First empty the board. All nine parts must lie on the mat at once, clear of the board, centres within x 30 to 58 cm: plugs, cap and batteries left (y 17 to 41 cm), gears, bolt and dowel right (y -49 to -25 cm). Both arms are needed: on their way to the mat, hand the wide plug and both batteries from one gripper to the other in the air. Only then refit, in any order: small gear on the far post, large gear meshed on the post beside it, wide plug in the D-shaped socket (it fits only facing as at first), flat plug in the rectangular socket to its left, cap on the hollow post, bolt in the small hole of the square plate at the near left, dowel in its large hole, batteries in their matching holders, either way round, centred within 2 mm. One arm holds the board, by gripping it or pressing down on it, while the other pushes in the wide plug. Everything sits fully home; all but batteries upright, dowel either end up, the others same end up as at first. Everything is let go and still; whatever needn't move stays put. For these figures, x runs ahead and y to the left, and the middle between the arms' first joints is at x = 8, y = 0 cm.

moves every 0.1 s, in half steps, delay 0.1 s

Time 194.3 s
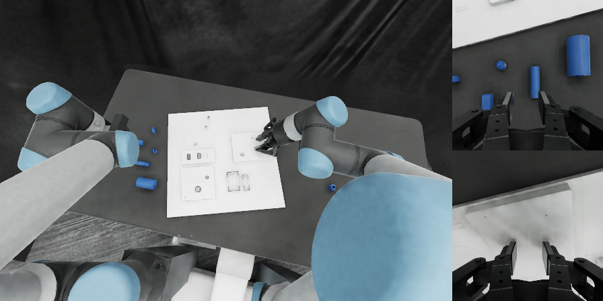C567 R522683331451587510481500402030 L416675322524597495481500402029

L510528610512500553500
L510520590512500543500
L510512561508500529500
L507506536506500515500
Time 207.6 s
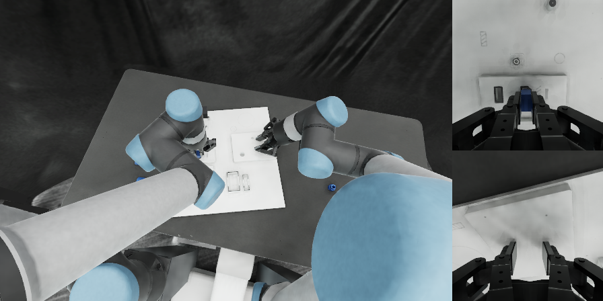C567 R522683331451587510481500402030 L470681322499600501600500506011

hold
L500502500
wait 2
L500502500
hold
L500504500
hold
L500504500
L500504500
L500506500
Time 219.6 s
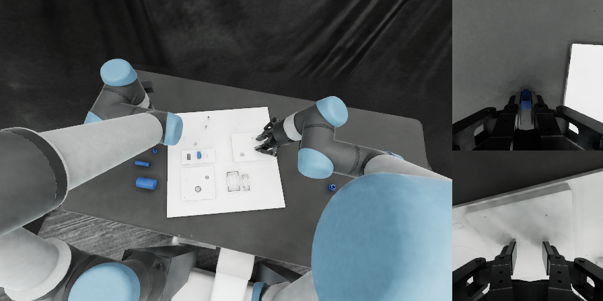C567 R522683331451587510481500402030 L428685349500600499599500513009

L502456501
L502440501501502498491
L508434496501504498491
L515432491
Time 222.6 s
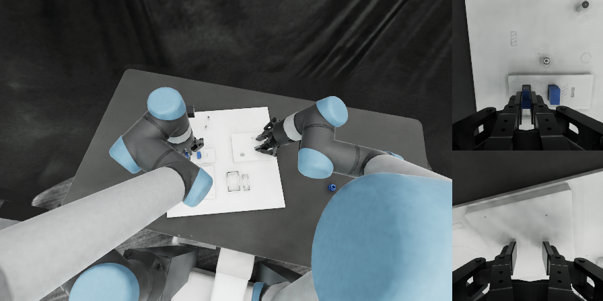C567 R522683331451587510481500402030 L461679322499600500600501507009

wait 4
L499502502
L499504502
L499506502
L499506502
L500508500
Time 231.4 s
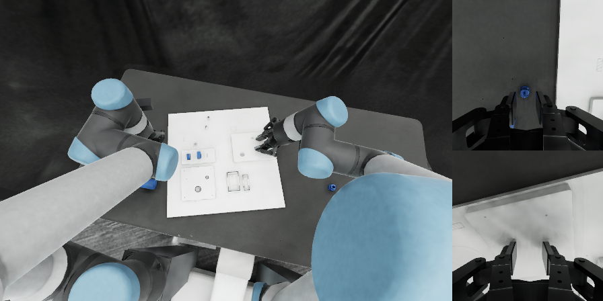C567 R522683331451587510481500402030 L430679329500600501600500507024

L500504497
hold
hold
hold
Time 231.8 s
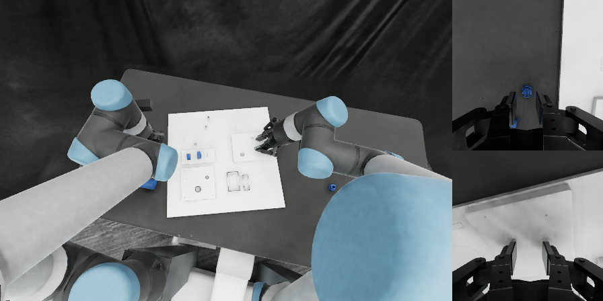C567 R522683331451587510481500402030 L430680329500600500600500507024

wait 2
L502500501500500500505
L500502500500500500505
L500504500500500500505
L500506500500500500505
L500508500
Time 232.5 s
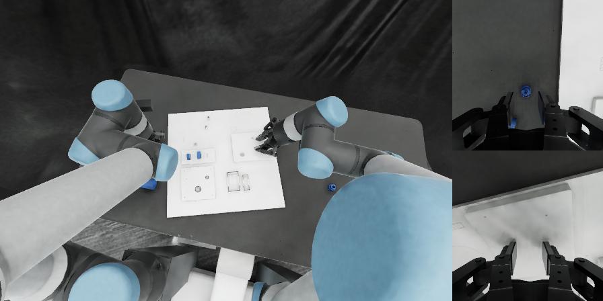C567 R522683331451587510481500402030 L430680329500600500600500507029

L500508500
L500508500
L500510500
L500510500
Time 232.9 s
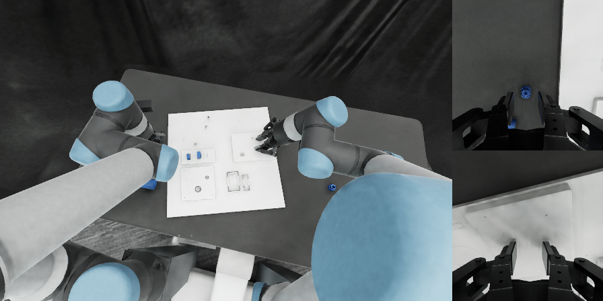C567 R522683331451587510481500402030 L430681329500600500600500507029

L500510500
L500510500
L500508500
L500508500
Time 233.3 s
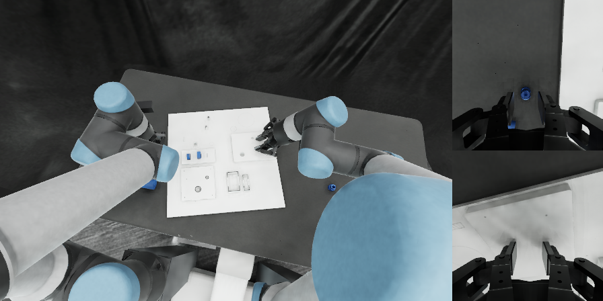C567 R522683331451587510481500402030 L430682329500600500600500507029

L498508499
L498510499
L498510499
L499510502
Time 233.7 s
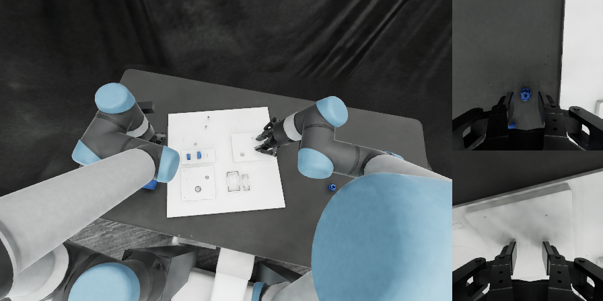C567 R522683331451587510481500402030 L430683329500600500600500507029

L499510502
L499508502
L498508499
L498508499
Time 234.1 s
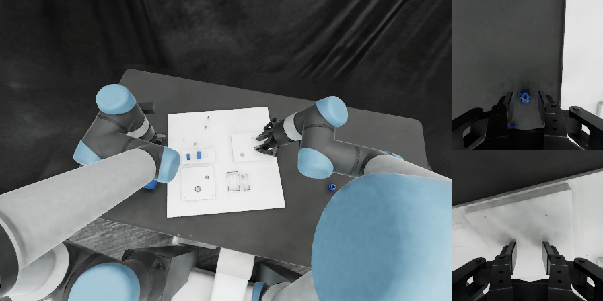C567 R522683331451587510481500402030 L430684329500600500600500507029

L498510499
L498510499
L498510499
L498510499
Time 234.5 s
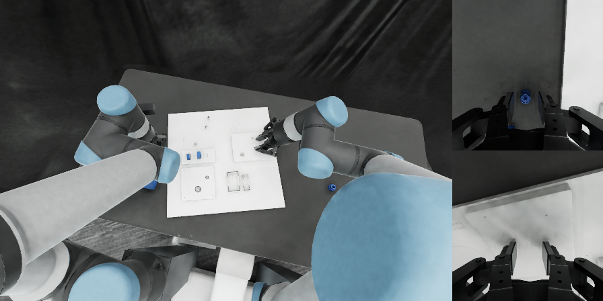C567 R522683331451587510481500402030 L430685329500600500600500507029

L499508502
L499508502
L499508502
L500506500
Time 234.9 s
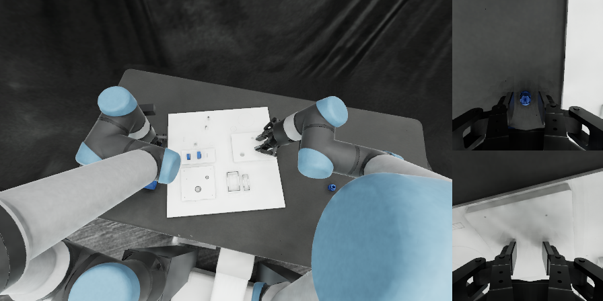C567 R522683331451587510481500402030 L430686329500600500600500507029

L498506499
L498504499
hold
hold
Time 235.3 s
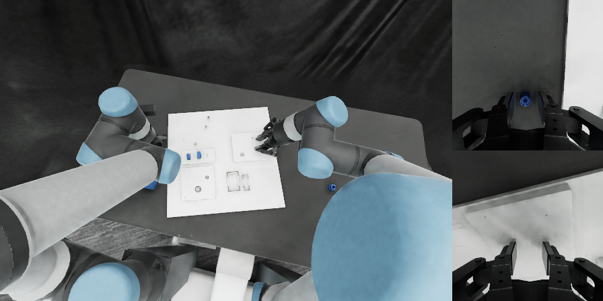C567 R522683331451587510481500402030 L430686329500600500600500507029

hold
L499500502500500500471
L499500502500500500471
L500500500500500500471
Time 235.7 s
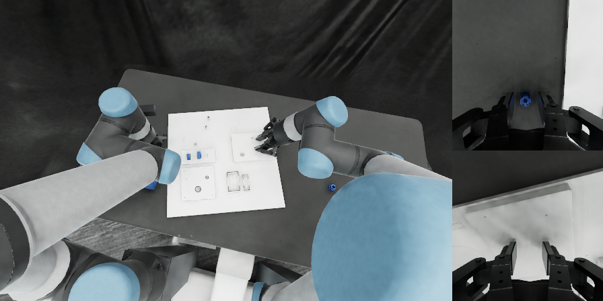C567 R522683331451587510481500402030 L430687329500600500600500507029

L500498500
L500498500500500500485
L500498500500500500488
L500488500500500500488
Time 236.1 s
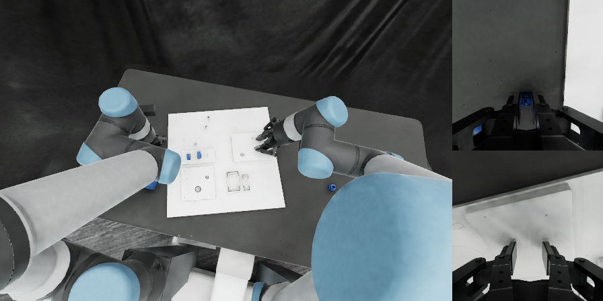C567 R522683331451587510481500402030 L430687329499600500600501507012

L500478500500500500488
L500456500
L502440501
L510432503
L518430504
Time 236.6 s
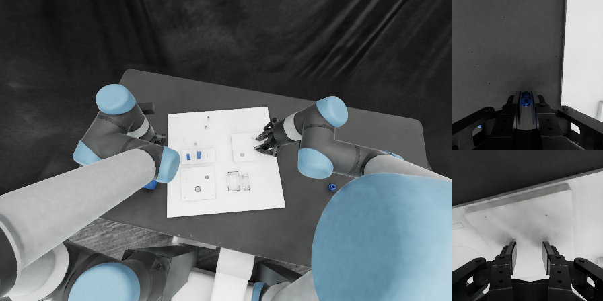C567 R522683331451587510481500402030 L430683328499600500600501507012

L529438505
L536446506
L530462504
L523474503
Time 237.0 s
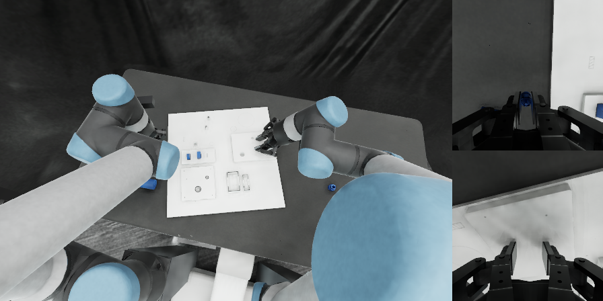C567 R522683331451587510481500402030 L433675329499600500600501507012

L514484501
L509492502
L506494502
L503496502
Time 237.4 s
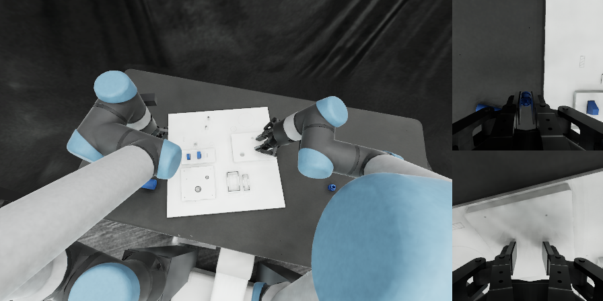C567 R522683331451587510481500402030 L435673329499600500600501507012

L503496502
hold
hold
hold
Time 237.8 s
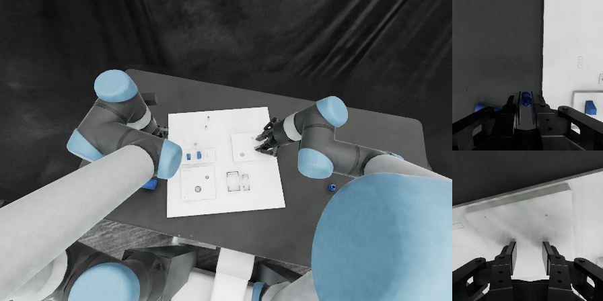C567 R522683331451587510481500402030 L435673329499600500600501507012

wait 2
L537506509
L623518521
L711532524
L736536518
L692530509
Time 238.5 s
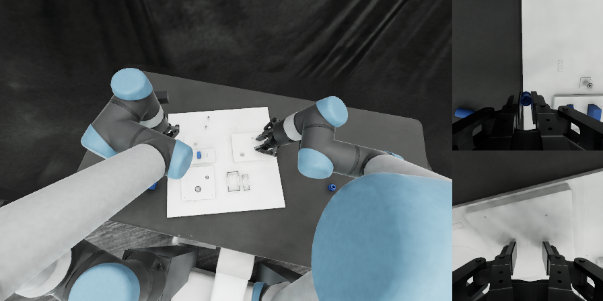C567 R522683331451587510481500402030 L447674331500600500600500507012

L628522502
L572514499
L534510499
L516506500
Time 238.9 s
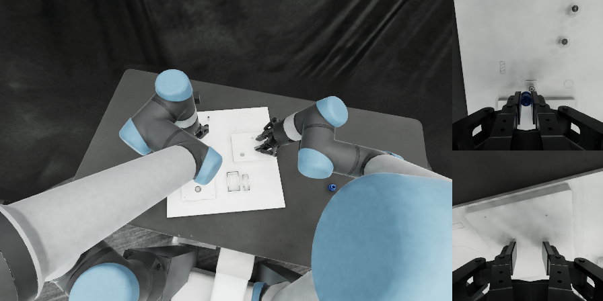C567 R522683331451587510481500402030 L466677332500600500600500507012

L507504501
L503504500
hold
hold
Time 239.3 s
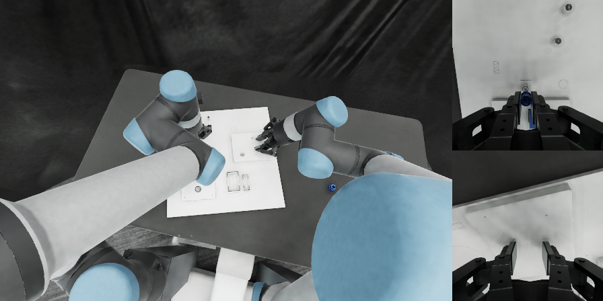C567 R522683331451587510481500402030 L467677332499600500600501507012

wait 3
L497500500
L498502503
L496502505
L498504506
L499504507
L499504507
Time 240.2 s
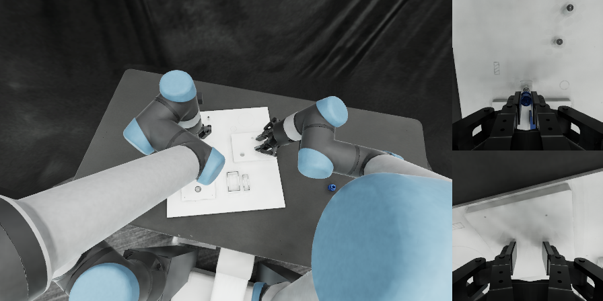C567 R522683331451587510481500402030 L467678333499600500600501507012

L501504506
L501506506
L500506503
L500504503
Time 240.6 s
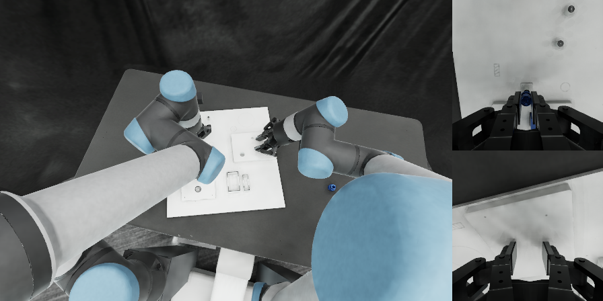C567 R522683331451587510481500402030 L467679333499600500600501507012

L502504501
L502504501
L500506500
L500506500
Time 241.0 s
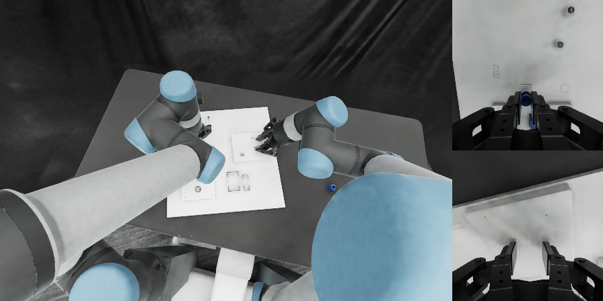C567 R522683331451587510481500402030 L467679333500600500600500507012

L500504500
L500504500
hold
hold
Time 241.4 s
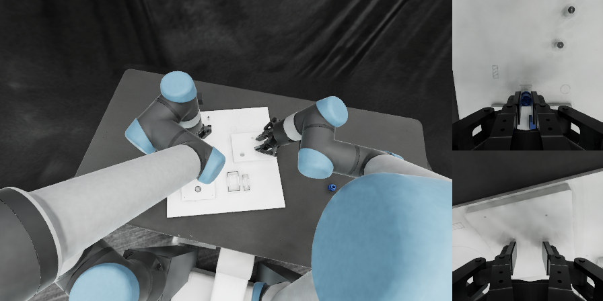C567 R522683331451587510481500402030 L467680333500600500600500507012

L498502499
L498502499
hold
L500502500
hold
L500502500
hold
L500502500
hold
L500502500
L500502500
L500504500
L500504500
L500504500
L500506500
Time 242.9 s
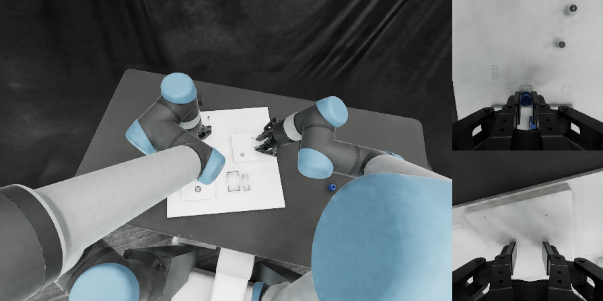C567 R522683331451587510481500402030 L467681333499600500600501507012

L500506500
L500506500
L500504500
L500504500
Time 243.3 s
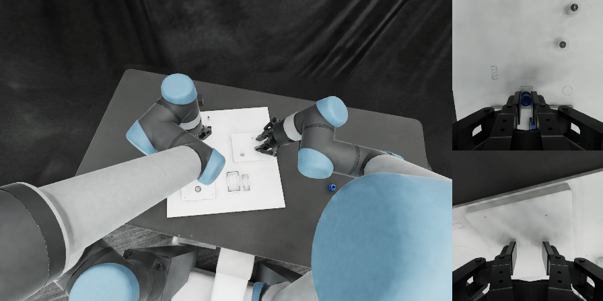C567 R522683331451587510481500402030 L467682333499600500600501507012

hold
L500504500
hold
hold
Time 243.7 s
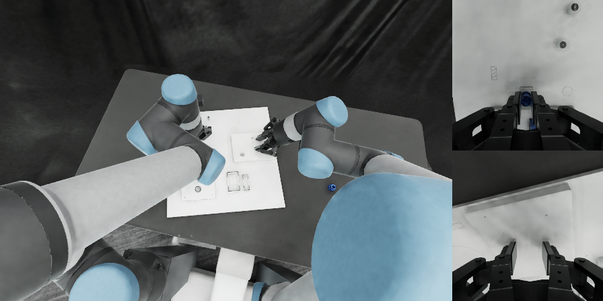C567 R522683331451587510481500402030 L467682333500600500600500507012

L500504500
L500500500
hold
L500498500
L498496499
hold
L498496499500500500517
L498496499500500500517
L498496499500500500517
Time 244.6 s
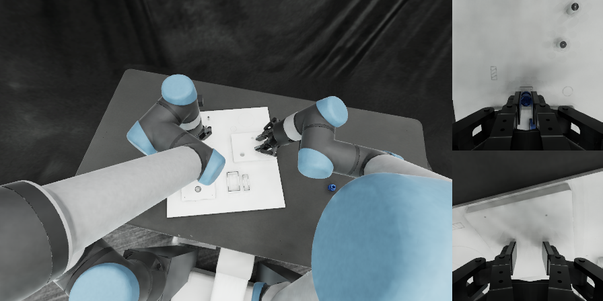C567 R522683331451587510481500402030 L467682333500600500600500507012

L498496499500500500517
L500496500500500500509
L500496500
L500488500
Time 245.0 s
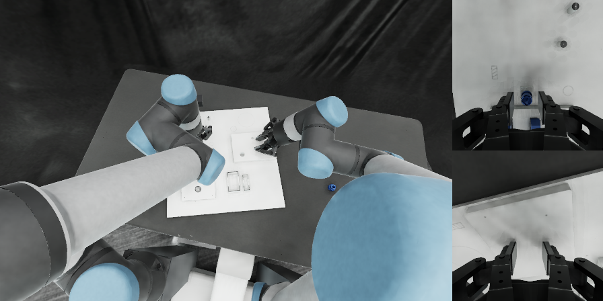C567 R522683331451587510481500402030 L467682333500600500600501507029

L502482501
L502462501
L502444501
L503438502
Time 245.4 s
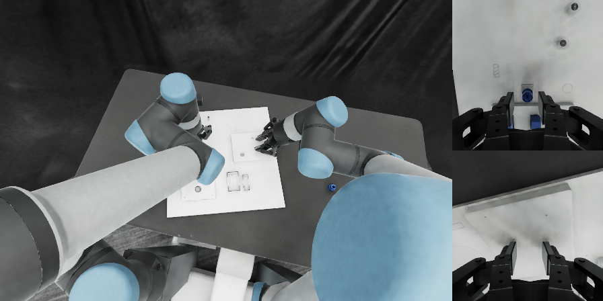C567 R522683331451587510481500402030 L466680333499600500600501507029

L503438502
L503452502
L503464502
L503476502
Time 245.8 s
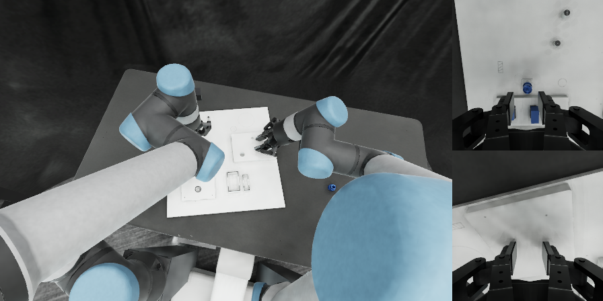C567 R522683331451587510481500402030 L466673333499600500600501507029

L503486502
L503492502
L503496502
L503498502
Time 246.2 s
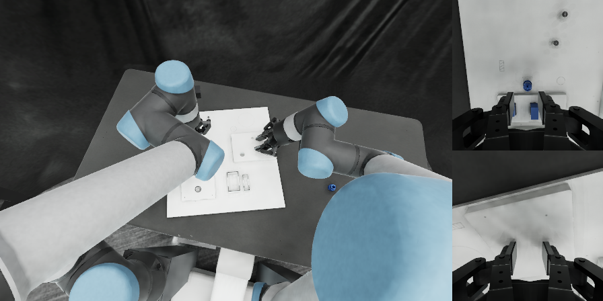C567 R522683331451587510481500402030 L466671333499600500600501507029

L503498502
L503498502
L503498502
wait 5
L488496503
L454480507
L401458508
L341430504
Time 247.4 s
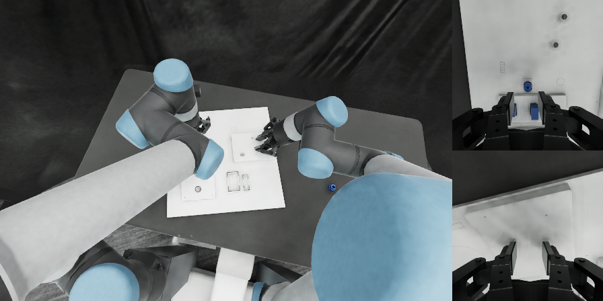C567 R522683331451587510481500402030 L465670333500600500600500507029

L280402491
L312418489
L278402464
L250390432
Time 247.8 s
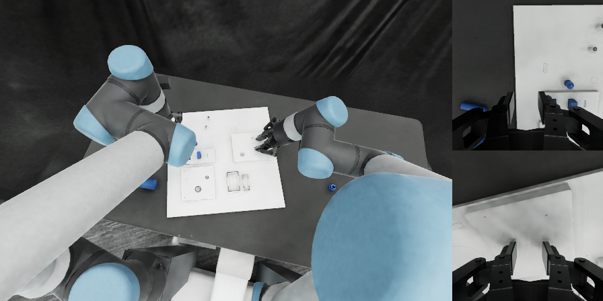C567 R522683331451587510481500402030 L444660334500600500600500507029

L298410436
L272398401
L264392363
L313414382
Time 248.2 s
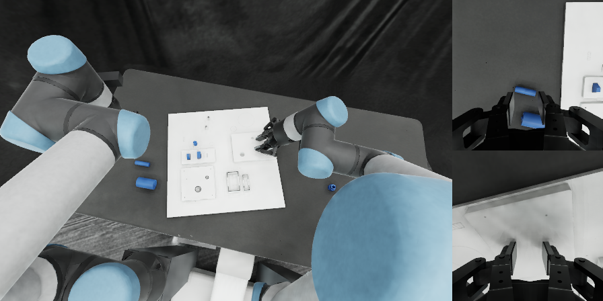C567 R522683331451587510481500402030 L417648326500600500600500507029

L310408347
L323408321
L365428352
L376430335
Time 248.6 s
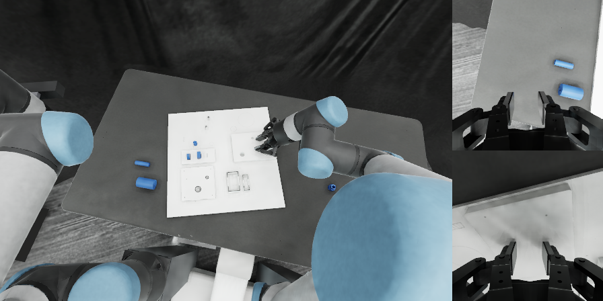C567 R522683331451587510481500402030 L396638312500600500600500507029

L397436334
L415444340
L436456368
L461470408
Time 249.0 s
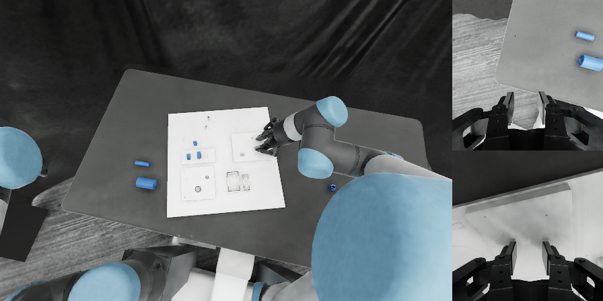C567 R522683331451587510481500402030 L380629290500600500600500507029

L478482444
L488492470
L494496485
L496498492
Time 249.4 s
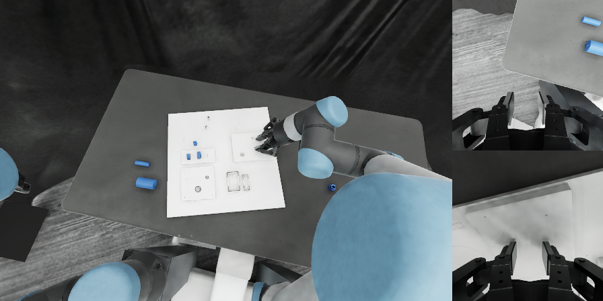C567 R522683331451587510481500402030 L376626282500600500600500507029

L498500496
hold
hold
hold
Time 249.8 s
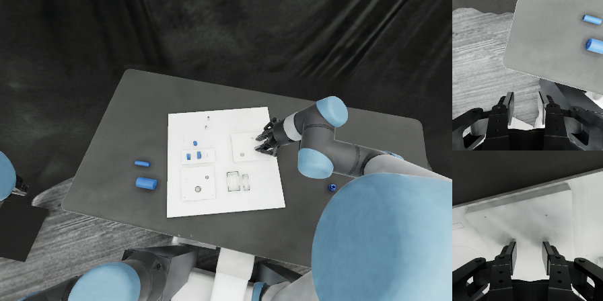C567 R522683331451587510481500402030 L376626281500600500600500507029

hold
R500498500
R500496500
R500486500
R500478500
R500462500497500490500
R500448503496500482500
R495442503497500472500
R488440503495500465500
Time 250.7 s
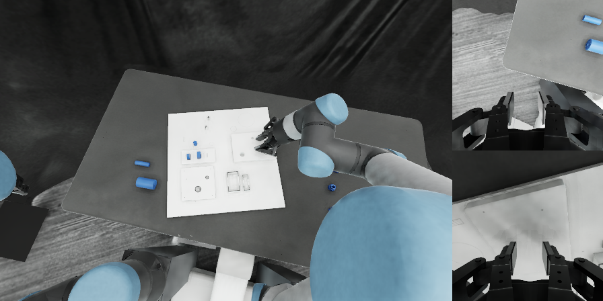C567 R522680331454588508481499402030 L376626281500600500600500507029

R485452503496500469500
R486462504499500476500
R489472504500500484500
R491478505499500489500
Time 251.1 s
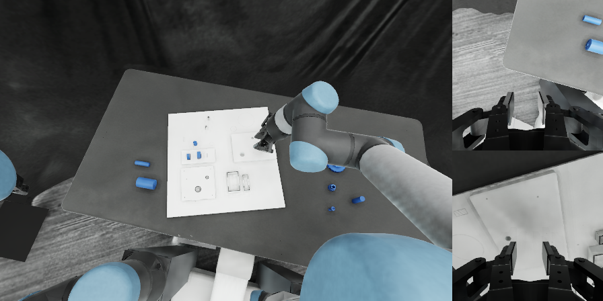C567 R520675330465594506481499402030 L376626281500600500600500507029

R493482505500500490500
R495484506501500493500
R495484506501500493500
R495486506501500493500
